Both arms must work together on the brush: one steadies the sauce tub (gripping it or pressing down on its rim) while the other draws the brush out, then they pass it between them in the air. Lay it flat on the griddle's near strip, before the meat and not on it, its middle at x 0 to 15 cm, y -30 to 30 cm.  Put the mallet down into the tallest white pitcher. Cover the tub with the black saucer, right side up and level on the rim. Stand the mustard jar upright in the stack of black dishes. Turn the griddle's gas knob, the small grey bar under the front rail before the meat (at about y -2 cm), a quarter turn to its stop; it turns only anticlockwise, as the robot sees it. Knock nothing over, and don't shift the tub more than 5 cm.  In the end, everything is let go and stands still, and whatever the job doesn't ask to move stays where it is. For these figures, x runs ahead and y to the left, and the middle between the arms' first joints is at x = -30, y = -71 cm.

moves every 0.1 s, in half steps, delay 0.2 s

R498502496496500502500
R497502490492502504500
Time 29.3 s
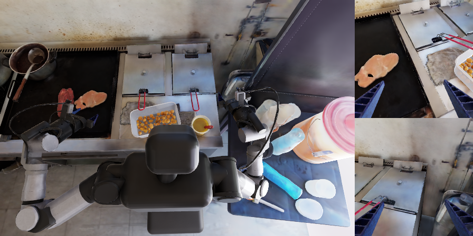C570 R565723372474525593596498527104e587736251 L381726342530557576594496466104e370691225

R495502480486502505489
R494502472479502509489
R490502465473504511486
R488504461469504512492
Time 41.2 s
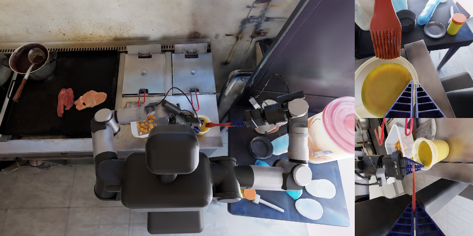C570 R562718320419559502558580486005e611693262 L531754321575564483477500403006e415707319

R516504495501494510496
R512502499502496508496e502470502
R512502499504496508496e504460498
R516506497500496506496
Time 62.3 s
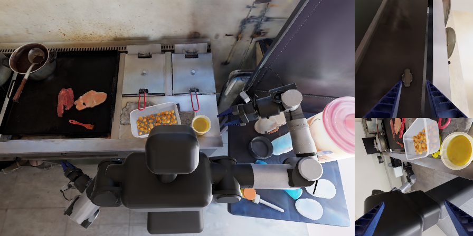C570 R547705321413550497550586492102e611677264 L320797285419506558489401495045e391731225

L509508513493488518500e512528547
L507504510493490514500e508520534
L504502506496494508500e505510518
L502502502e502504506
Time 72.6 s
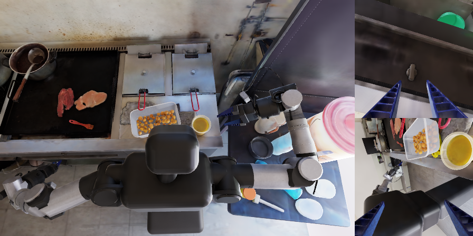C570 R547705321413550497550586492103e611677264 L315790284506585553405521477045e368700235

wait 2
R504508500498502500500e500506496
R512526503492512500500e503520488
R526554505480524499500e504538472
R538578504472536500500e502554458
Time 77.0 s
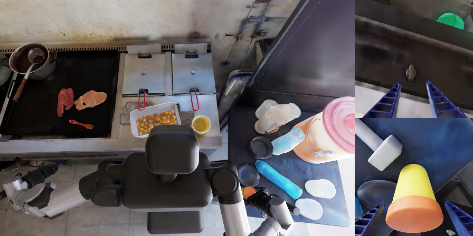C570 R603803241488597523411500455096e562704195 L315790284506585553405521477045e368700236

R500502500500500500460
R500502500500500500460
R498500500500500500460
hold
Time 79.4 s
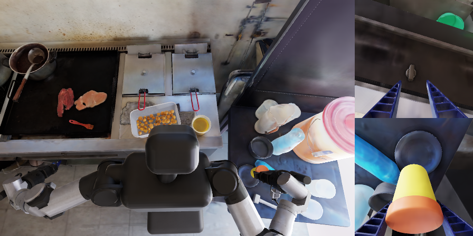C570 R618779271497597525400499491074e579696201 L315790284506585553405521477045e368700236

R523496549502510498490
R531498558500516500490
R534494574502516500490
R523496549502510498490
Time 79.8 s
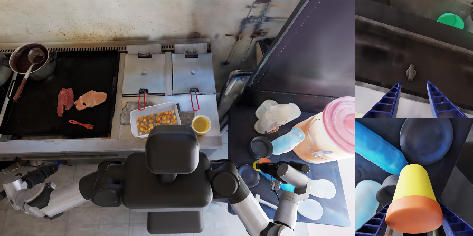C570 R623779282500597525400499501074e587698207 L315790284506585553405521477045e368700236

R523496549500510498490
R531496560500516500490
R534492572502516500490
R523496547500512500490
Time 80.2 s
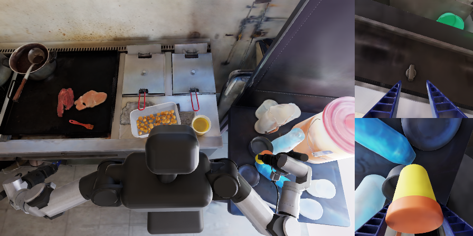C570 R628779293502597525401499512074e594700215 L315790284506585553405521477045e368700236

R520496539500508498490
R520498537500508498490
R518496539502508500490
R514494533502506500490
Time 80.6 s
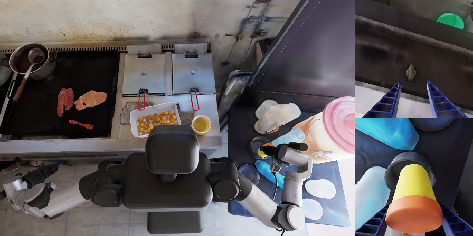C570 R633779302505597524402500520074e599701223 L315790284506585553405521477045e368700236

R513494525500506498490
R511496521
R509496517502502500490
R509494517502504500490
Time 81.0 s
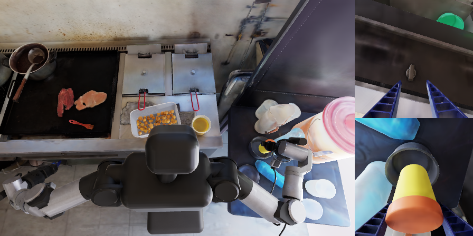C570 R635779307506597524403500525074e602701227 L315790284506585553405521477045e368700236

R509494519
R509494519500502498490
R509496515
R505496510
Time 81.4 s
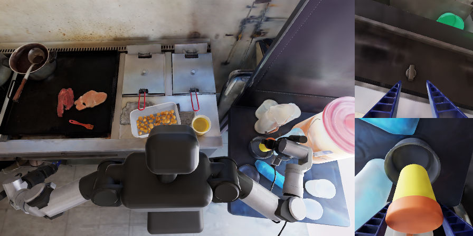C570 R636779310506597524404500527074e603702230 L315790284506585553405521477045e368700236

R504494506
R504494504
R504494506
R504494506
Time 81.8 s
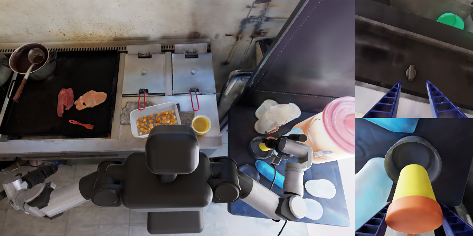C570 R637779311507597524404500528074e603702231 L315790284506585553405521477045e368700236

R502494506
R502496502
R502496502
hold
hold
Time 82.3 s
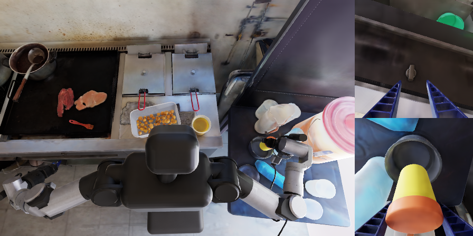C570 R637779311507597524404500528074e604702231 L315790284506585553405521477045e368700236

hold
R500512500
R500526498
R498552494
R496566492
R496552492
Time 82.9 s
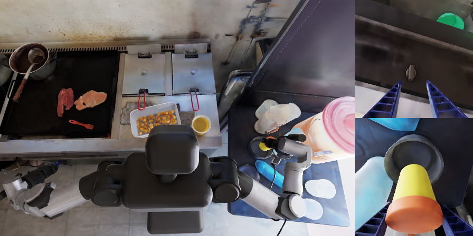C570 R638782312508597524404501527074e603703232 L315790284506585553405521477045e368700236

R498542496
R498540498
R496540496
R498532496
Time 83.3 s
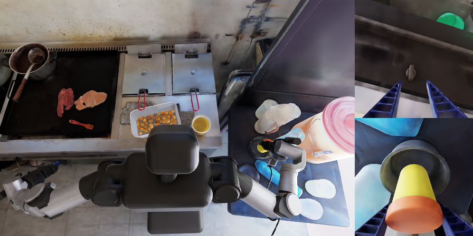C570 R638792310508597524404501527074e602707232 L315790284506585553405521477045e368700236

R498522498
R498518498
R498518500
R498518500
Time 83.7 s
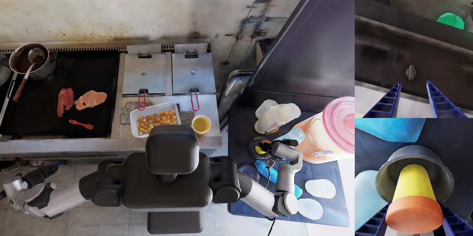C570 R637797310507597524404500528074e601710233 L315790284506585553405521477045e368700236

R498518500
R498514500
R498514498
R498512500
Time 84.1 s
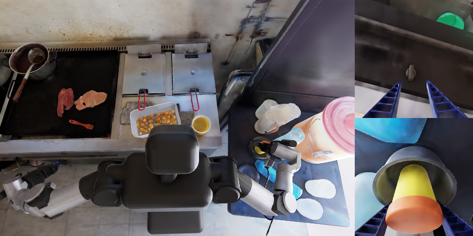C570 R637800310507597524404500528074e601712233 L315790284506585553405521477045e368700236

R498508500500502502519
R498504500500502502519
R498504500500500500516
R498504498
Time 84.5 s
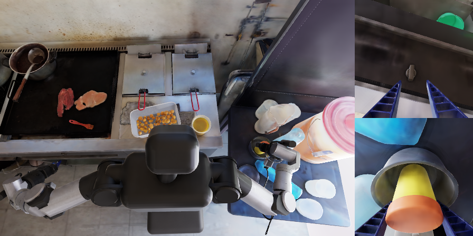C570 R637801310507597524404500528082e600713234 L315790284506585553405521477045e368700236

R498504498
R498504498
R498502498
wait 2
R498488496
R498476492
R499452486
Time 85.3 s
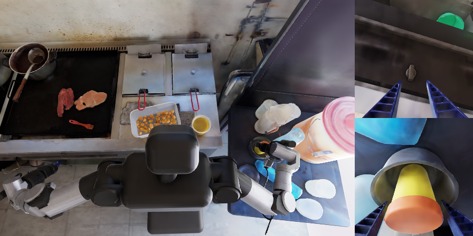C570 R637801310507597524404500528091e600712233 L315790284506585553405521477045e368700236

R497434480
R500430468498490498500
R500436458494484496500
R505456448490478493500
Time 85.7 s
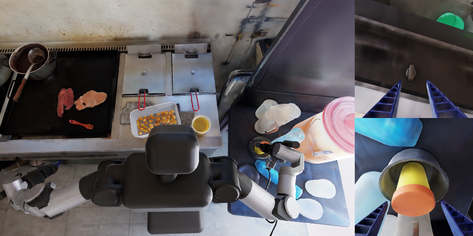C570 R636792306506597524404500527091e600707229 L315790284506585553405521477045e368700236

R503472442488470493500
R506484434486468495500
R508488434486466495500
R510492432486466493500
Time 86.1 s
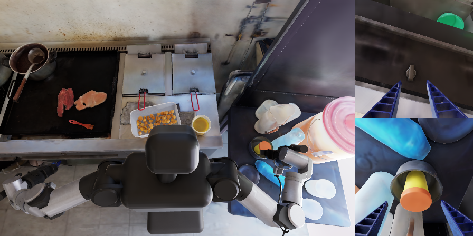C570 R636784295506598519400504509091e599700222 L315790284506585553405521477045e368700236

R510492432486468493500
R506492432486468493500
R506490434488466493500
R508496430486466495500
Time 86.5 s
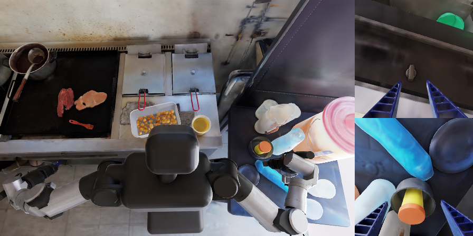C570 R637783282506599511402508483091e598695218 L315790284506585553405521477045e368700236

R512500429486468495500
R518506427486470493492
R520510425488470493492
R515508451492480496495
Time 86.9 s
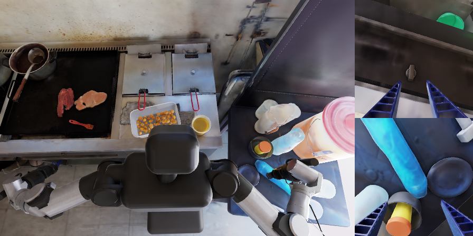C570 R639782268509600504410510458090e595692214 L315790284506585553405521477045e368700236

R515510451492484498493
R521514441490474495494
R517514445490482495500
R517514447490482495493
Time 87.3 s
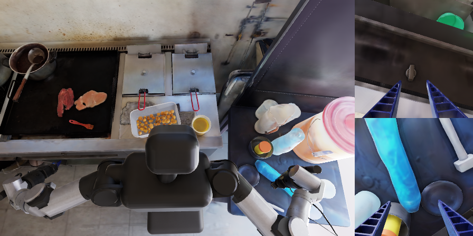C570 R642784257512599500420509441080e593690212 L315790284506585553405521477045e368700236

R521516439490474495493
R517514443492480498500
R517514445492480498494
R521516439490474495494
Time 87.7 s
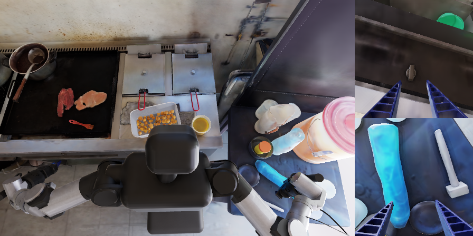C570 R646787246515599496431507428072e592690210 L315790284506585553405521477045e368700236

R517512445490482495500
R515514447490482495494
R519518439490474495494
R515516445492482498500
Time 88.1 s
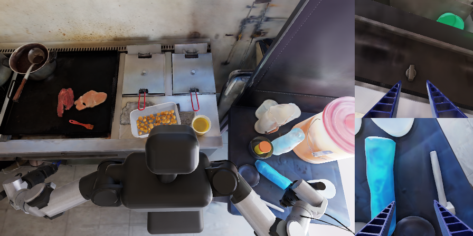C570 R650790235519598493444505418066e590691208 L315790284506585553405521477045e368700236

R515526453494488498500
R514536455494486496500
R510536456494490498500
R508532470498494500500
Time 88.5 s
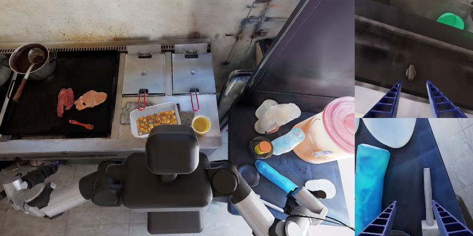C570 R653795225523597490456501410061e589693208 L315790284506585553405521477045e368700236

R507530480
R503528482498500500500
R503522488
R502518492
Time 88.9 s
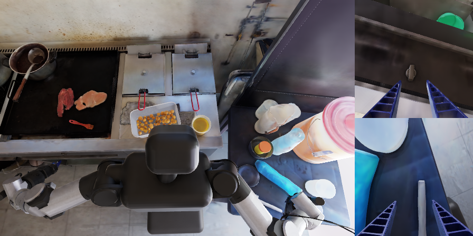C570 R654801219524597490460500408061e588697208 L315790284506585553405521477045e368700236

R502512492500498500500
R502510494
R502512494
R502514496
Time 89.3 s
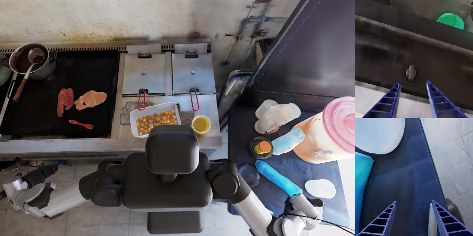C570 R655805217524597489461499408061e589700209 L315790284506585553405521477045e368700236

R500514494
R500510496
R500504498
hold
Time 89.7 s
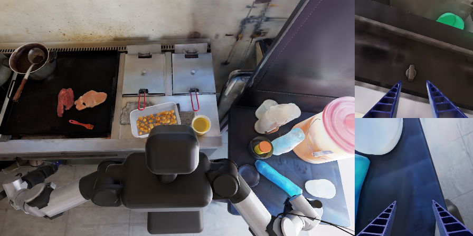C570 R655807216524597489461499408061e589702210 L315790284506585553405521477045e368700236

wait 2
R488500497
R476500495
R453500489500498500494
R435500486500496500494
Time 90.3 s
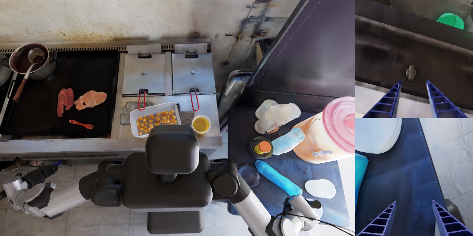C570 R654807216524597489460500408061e587701209 L315790284506585553405521477045e368700236

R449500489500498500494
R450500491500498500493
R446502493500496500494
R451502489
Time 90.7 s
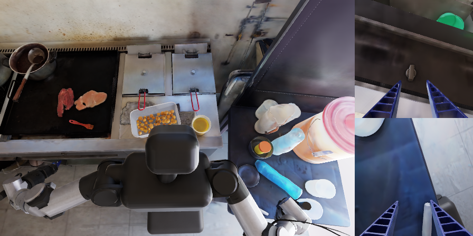C570 R643808214524596490461500408053e581698202 L315790284506585553405521477045e368700236

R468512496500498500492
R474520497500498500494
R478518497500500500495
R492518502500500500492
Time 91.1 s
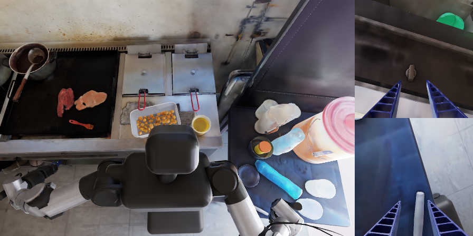C570 R635809212524596490463499407045e575697199 L315790284506585553405521477045e368700236

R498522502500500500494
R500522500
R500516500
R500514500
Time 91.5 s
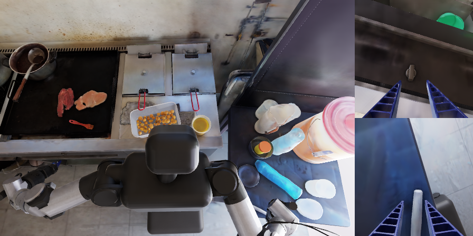C570 R633813212524596490463499407037e574700199 L315790284506585553405521477045e368700236

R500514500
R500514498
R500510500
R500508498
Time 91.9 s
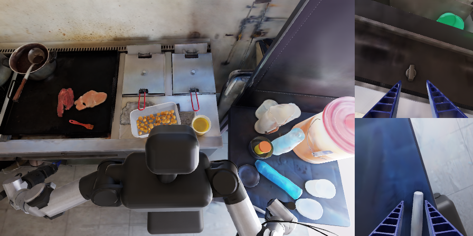C570 R633816212524596490463499407037e575702200 L315790284506585553405521477045e368700236

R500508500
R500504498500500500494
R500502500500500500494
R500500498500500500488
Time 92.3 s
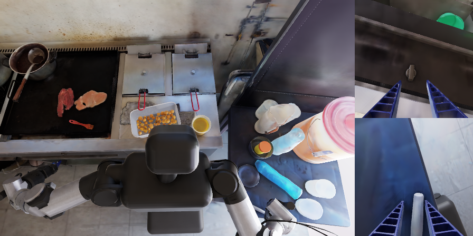C570 R633818212524596490463499407036e575703200 L315790284506585553405521477045e368700236

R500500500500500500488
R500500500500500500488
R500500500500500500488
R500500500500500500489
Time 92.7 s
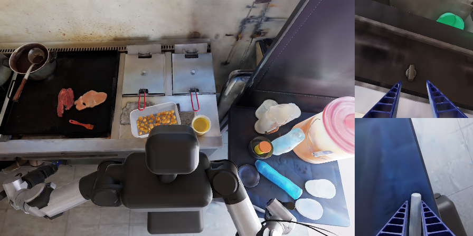C570 R633818212524596490463499407021e575704200 L315790284506585553405521477045e368700236

R500500500500500500490
R500500500500500500494
R500500500500500500494
R500500500500500500494
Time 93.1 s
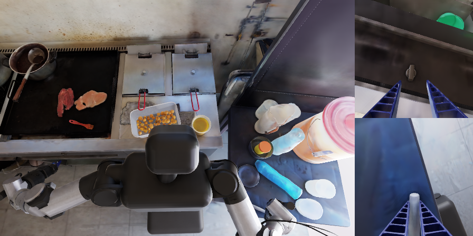C570 R633818212524596490463499407017e575704200 L315790284506585553405521477045e368700236

R500500500500500500504
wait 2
R500500500500500500533
R500500500500500500533
R500498500500500500523
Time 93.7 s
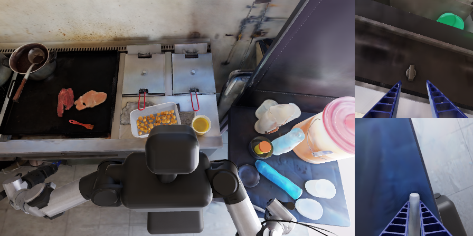C570 R633818212524596490463499407022e575704200 L315790284506585553405521477045e368700236

R500498500500500500505
R500478500500500500508
R500458500500500500508
R502446498500500500508
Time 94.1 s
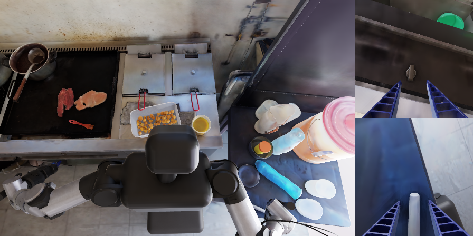C570 R633817212524596490463500407051e575703200 L315790284506585553405521477045e368700236

R504446500
R504466500
R502488500
hold
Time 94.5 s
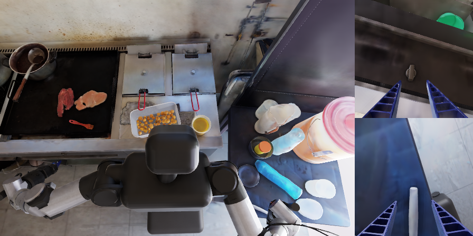C570 R633808212524597490462500407059e574697198 L315790284506585553405521477045e368700236

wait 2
R494500506500502500494
R485502509500504500494
R481516509500504500488
R480526507500504502488
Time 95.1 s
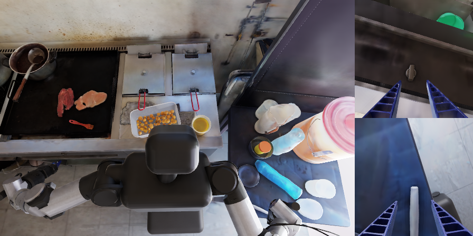C570 R633807212524596490462500408056e573696197 L315790284506585553405521477045e368700236

R485520509500504502490
R494518502500502500490
R498522500500500500493
R498524500
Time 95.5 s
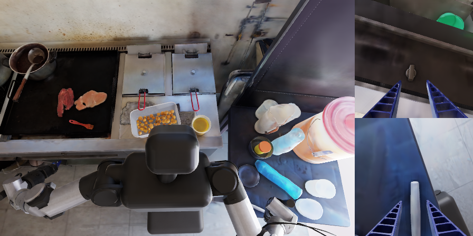C570 R630811214524596489459500409041e573698198 L315790284506585553405521477045e368700236

R500518500
R500516500
R500516500
R498518500
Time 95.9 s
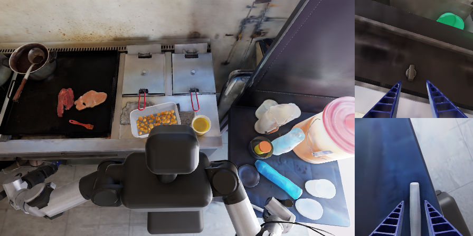C570 R630815214524597489459499409036e573701198 L315790284506585553405521477045e368700236

R498512500
R500508500
R500508500
R500506500500500500494
